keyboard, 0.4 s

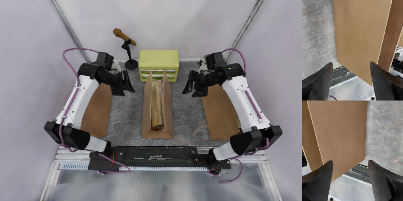R 180 603 384, -43 84 33, 88 47 -5, 60. L -143 601 396, 44 84 31, 88 -47 2, 60. Camera 853, -3 87 49, 100 3 0

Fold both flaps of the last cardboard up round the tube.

-
